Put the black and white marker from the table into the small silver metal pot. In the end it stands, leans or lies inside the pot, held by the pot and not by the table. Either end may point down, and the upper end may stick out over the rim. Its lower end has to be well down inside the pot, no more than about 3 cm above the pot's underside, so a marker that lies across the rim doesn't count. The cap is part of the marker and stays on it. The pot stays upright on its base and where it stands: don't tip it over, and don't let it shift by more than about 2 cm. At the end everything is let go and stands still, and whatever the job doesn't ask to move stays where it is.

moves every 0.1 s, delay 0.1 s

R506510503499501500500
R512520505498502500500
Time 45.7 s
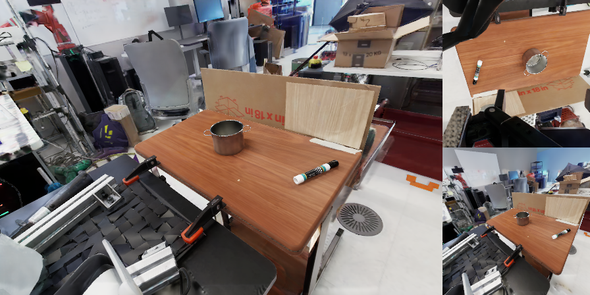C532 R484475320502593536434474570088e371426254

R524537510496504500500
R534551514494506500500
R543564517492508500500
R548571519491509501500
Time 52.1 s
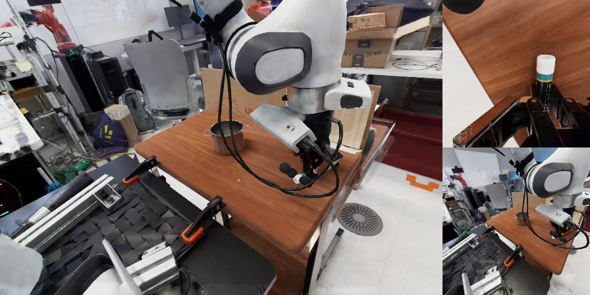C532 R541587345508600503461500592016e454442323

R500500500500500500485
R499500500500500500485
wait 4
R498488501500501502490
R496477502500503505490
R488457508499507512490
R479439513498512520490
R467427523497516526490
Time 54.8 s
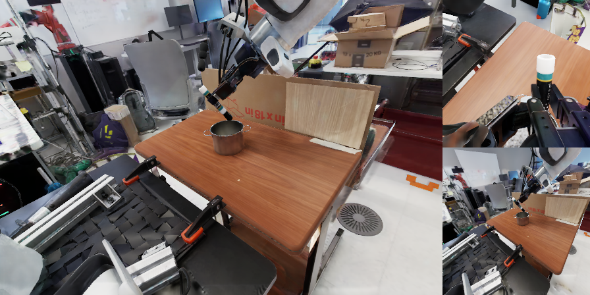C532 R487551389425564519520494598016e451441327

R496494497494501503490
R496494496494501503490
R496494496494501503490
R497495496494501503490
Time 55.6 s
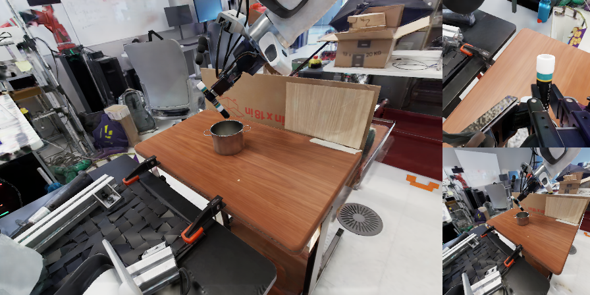C532 R486549389424562518522499597016e451441327

R501502497
R500501498
hold
hold
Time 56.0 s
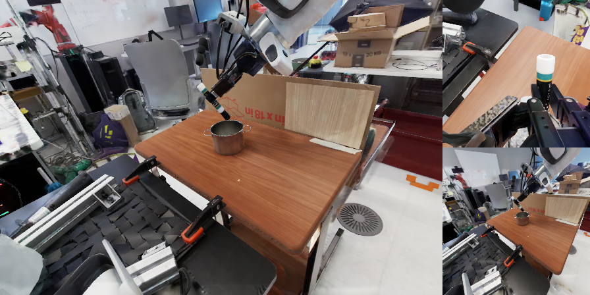C532 R486549388424563517522500598016e451442327

hold
R502511500
R504523499
R506534499
R508539500
R509538501
R509528503503500499490
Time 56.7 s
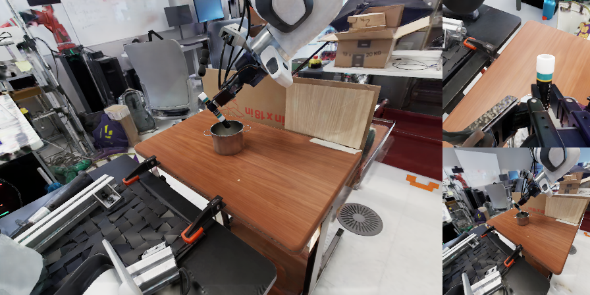C532 R486558387423562515522503598016e453445329

R509522503503500498490
R509518504504500498490
R509516504504500498490
R508515504504501498490
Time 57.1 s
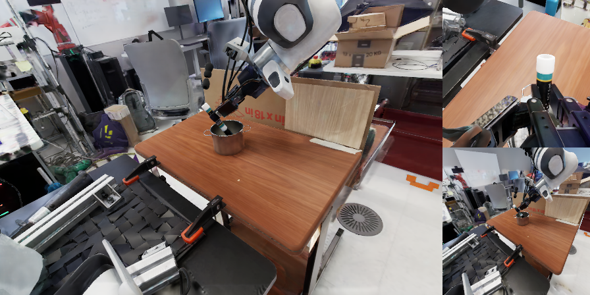C532 R487563387423562514521504598016e455449331

R508515503504501498490
R508515503504501498490
R508514504504501499490
R507514504504501499490
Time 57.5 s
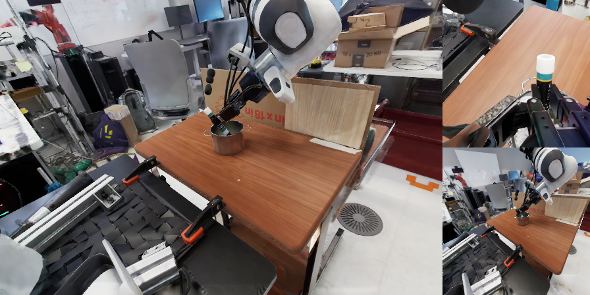C532 R487566386423562514521504598016e456451332

R507511505504501499490
R506508505504501498490
R505505505505501498490
R505503505505501498490
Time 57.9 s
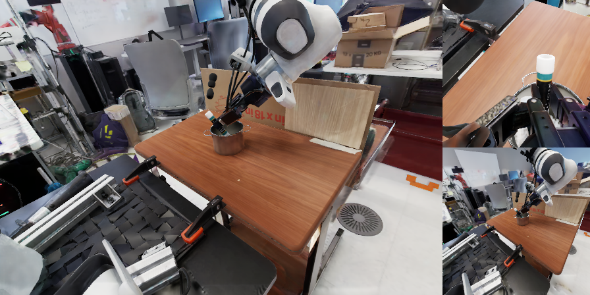C532 R488568386423562513520504598016e457453332

R505503505505501498490
R504503505504501499490
R503502505504502499490
R501501504503502500490
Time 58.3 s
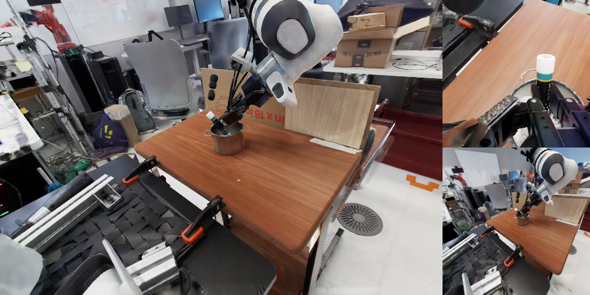C532 R489569387424563515520502598016e457453332

R500501503
R498501501
R498501501
R498500500
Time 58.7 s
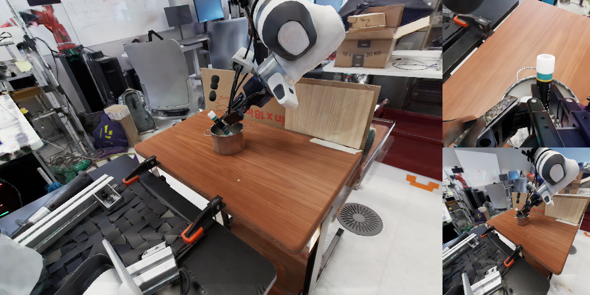C532 R489569388424562517522500598016e458453331

R498500500
hold
hold
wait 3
R500499499500500500523
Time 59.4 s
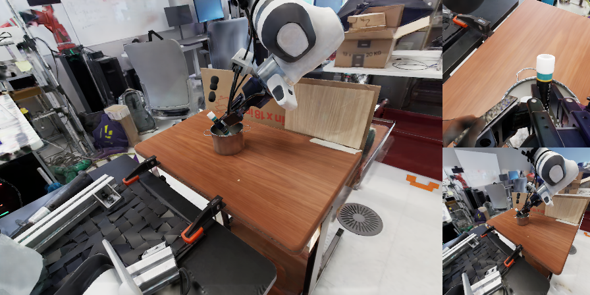C532 R489569388424562517522500598016e458453331

R500499499500500500523
R499499499500500500523
R500499499500500500516
R500499499500500500507
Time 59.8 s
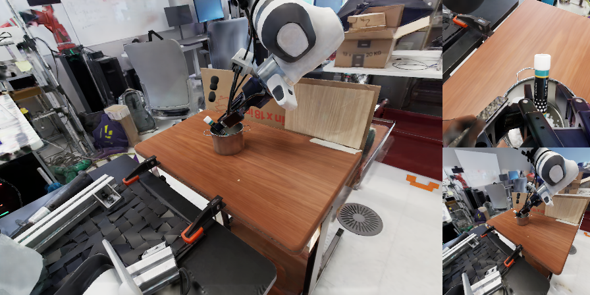C532 R489569388424562517522500598039e458453331

R500499500
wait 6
R505490498
R510482497
R517464495500500500532
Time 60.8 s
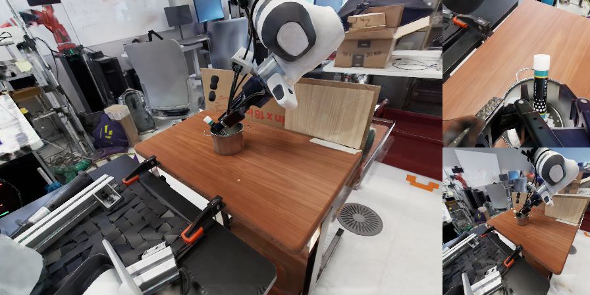C532 R490568388424563518522499598039e458452331

R522448493499499501532
R520436493499499501540
R517430493497499501538
R510450493496499501530
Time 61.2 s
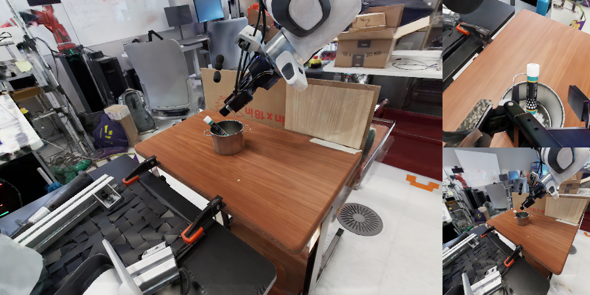C532 R495552388424562520523496597066e457448328

R505471494495499501521
R501491494495498501513
R500501493495498502500
R499504493495498502500
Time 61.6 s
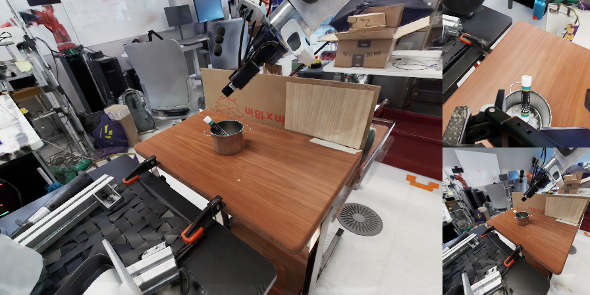C532 R497544388425563521523495597087e455444326

R500504494495498502500
R501503496495499502500
R502502498497499501500
R503501501
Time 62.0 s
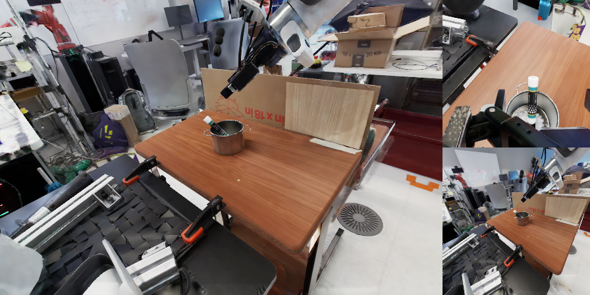C532 R496545386424562517522500598087e456445326

R503500501
R502499501
hold
hold
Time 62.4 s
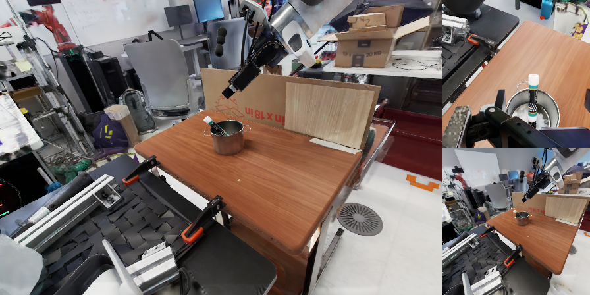C532 R497545386424563516521500598087e456446327

hold
hold
hold
hold
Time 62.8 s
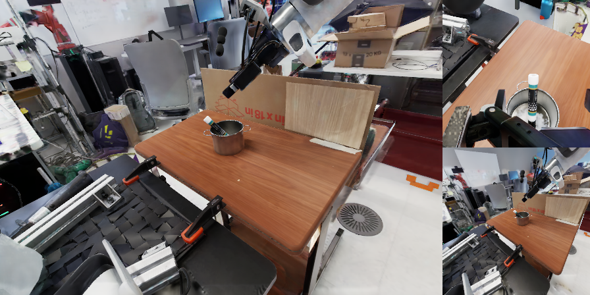C532 R497545386424563517521500598087e456446326

hold
hold
hold
hold
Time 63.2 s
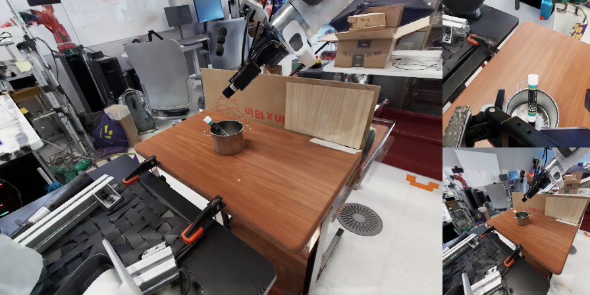C532 R497545386424562517521500598087e456446326

hold
hold
hold
hold
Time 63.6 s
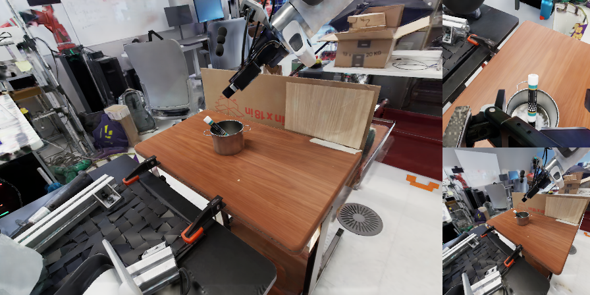C532 R497545386424562517521500598087e456446326

done
